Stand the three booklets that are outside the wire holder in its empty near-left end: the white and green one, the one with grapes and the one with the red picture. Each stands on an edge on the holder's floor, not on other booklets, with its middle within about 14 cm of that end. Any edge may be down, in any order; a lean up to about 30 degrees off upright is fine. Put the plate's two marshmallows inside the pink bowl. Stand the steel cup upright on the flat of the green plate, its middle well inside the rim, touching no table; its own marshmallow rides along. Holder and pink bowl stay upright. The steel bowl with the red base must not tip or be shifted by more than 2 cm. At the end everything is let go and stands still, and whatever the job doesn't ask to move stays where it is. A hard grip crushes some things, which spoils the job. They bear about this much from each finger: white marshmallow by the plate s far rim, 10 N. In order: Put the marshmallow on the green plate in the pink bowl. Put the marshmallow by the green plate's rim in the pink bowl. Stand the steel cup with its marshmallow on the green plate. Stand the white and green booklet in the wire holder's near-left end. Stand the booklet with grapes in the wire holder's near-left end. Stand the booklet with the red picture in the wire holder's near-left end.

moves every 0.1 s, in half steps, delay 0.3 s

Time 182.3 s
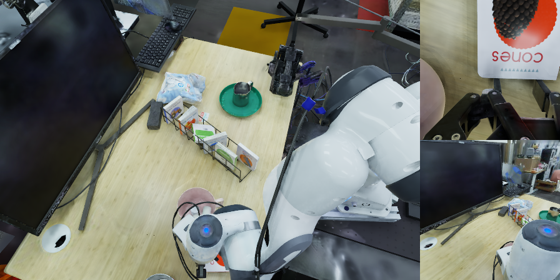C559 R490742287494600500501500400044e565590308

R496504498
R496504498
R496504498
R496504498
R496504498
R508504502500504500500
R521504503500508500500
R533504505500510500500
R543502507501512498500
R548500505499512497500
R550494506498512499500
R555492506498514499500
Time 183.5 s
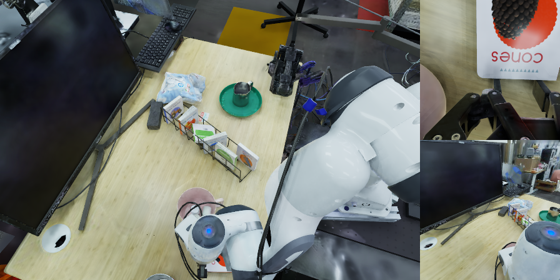C559 R491743287493600501498501400044e566590307

R558492508498516499500
R561492507497518496500
R561492507497518496500
R559492506497518496500
R559492506496518498500
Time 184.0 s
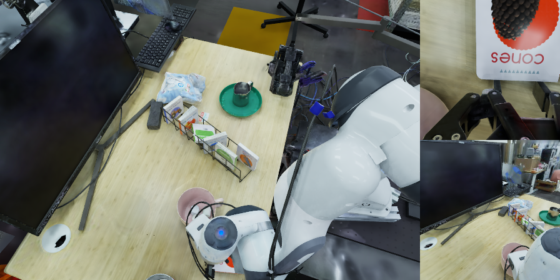C559 R498743287493600502490501401044e569589306

R560490504498518499500
R560490504498518499500
R559490501498516499500
R557490501496514498500
R551492500496512498500
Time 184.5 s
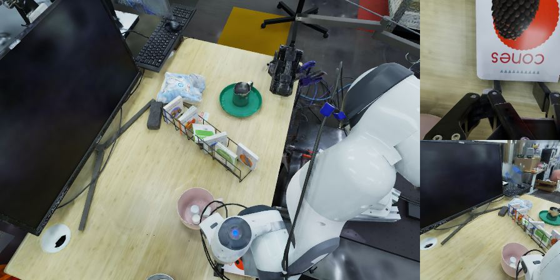C559 R506743288493600503480501402044e572586306

R547490500496510498500
R542490500496508498500
R538490498496506498500
R529490498
R522490500
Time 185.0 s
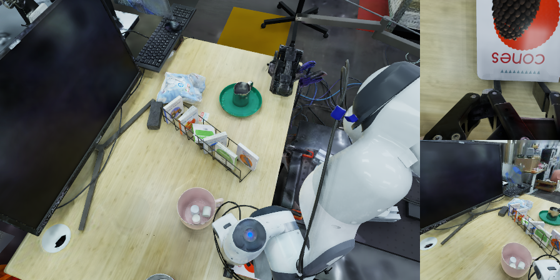C559 R513743287493600503473501404044e576585305

R515490501
R513490502
R508470502
R505450503
R512430499503492499500
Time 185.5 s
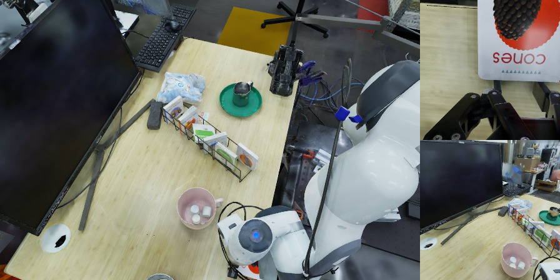C559 R516743287494600503472501404044e578584305

R521420497509480500500
R541424493516466499500
R558434490520460496500
R566448491525456494500
R564456495527454495500
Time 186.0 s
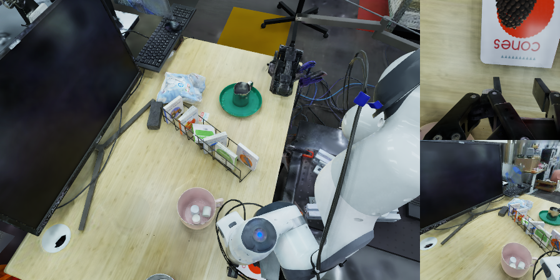C559 R515735287491599505478503403044e583580307

R556464498528454498500
R550468502527454499500
R542474504529456505500
R534480507530456507500
R527486508530458512500
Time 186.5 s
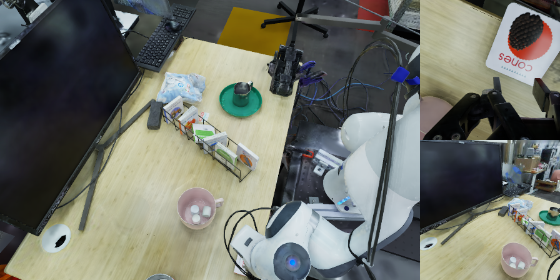C559 R525727284487597518507519402044e593574313

R522490510529458514500
R517494510530458516500
R513498510531458519500
R512500508532460522500
R508504506531460524500e519510465
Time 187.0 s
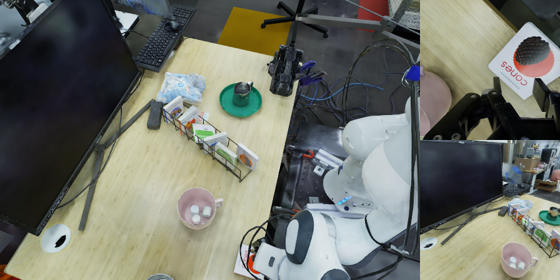C559 R532725283473592529533537413044e597572314

R508510502532460526500e523516451
R510514498534458527500
R513516491534458527500
R516518485535458528500
R514520484535460525500
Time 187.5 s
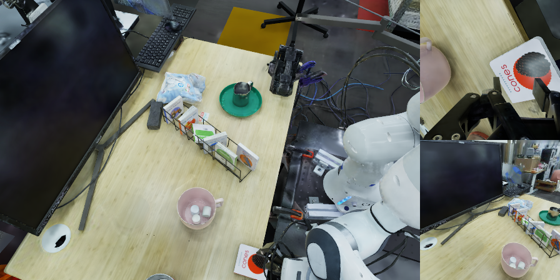C559 R537727284454582534549555432044e601573310

R508520484531466524500
R499516484527472522500
R488514483522478519500
R484512483521480517500
R481512484519484516500
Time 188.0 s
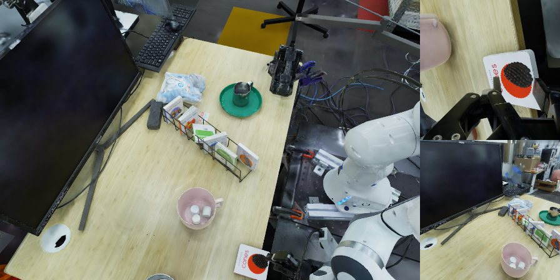C559 R544731282437570534556571457044e609578300

R480514486517484515500
R483514485517484515500
R484510488515486511500
R484506488511490510500
R484500488506494510500
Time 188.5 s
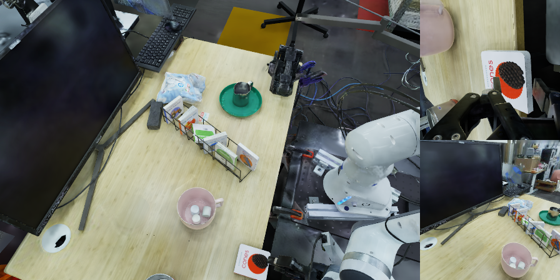C559 R544734281430563533555578470044e614583292

R484496488505496509500
R484494488505496509500
R485494489504496506500
R488496492504498506500
R493500497
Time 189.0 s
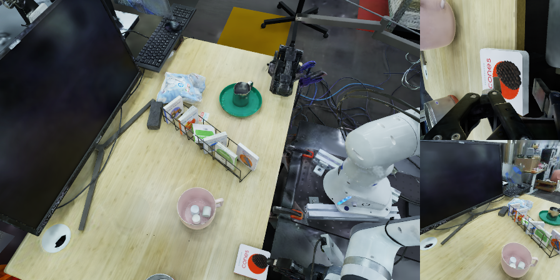C559 R544736281427560533554580475044e617586288

R496502500
hold
hold
hold
hold
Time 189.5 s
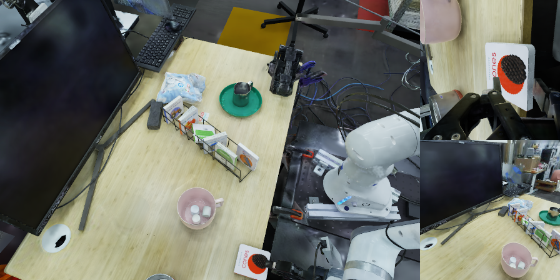C559 R543735279424557533552582478044e617587287

hold
hold
hold
hold
hold
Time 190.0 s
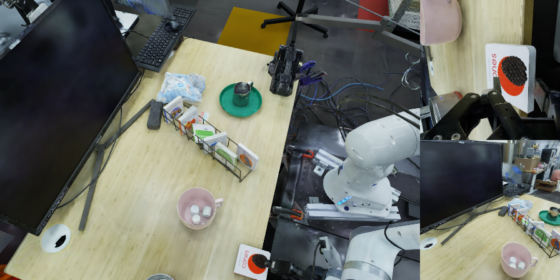C559 R542736280425556533552583477044e617588287

R503498499499500497532
R503498499499500497532
R503498499499500497529
R502498501499500497520
R502498501499500497512
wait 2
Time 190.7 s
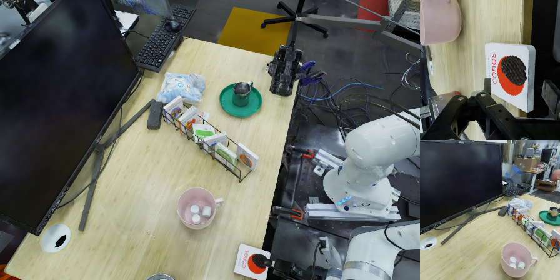C559 R542735279425557533552582477069e617587287

R500500504
R502500505
R500502504
R501502503
hold
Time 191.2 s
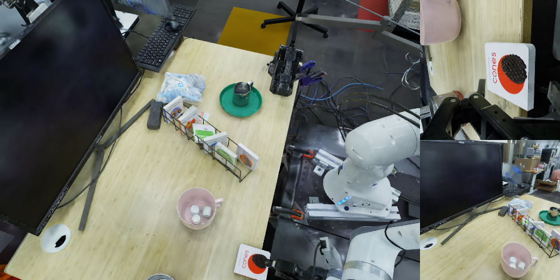C559 R542735279425557533552582477076e617587287

hold
R486506502
R474512508500496500500
R460522514
R453532520
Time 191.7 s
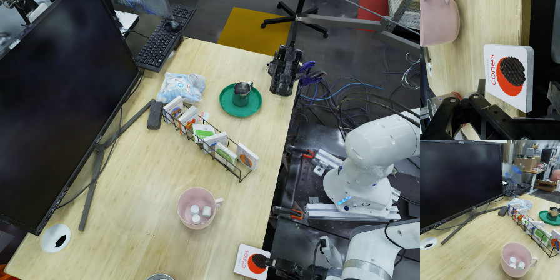C559 R543735280425558533553582477076e616587287

R462530515
R467530509
R471528500499500506500
R470528497498500508500
R469528496498500508500
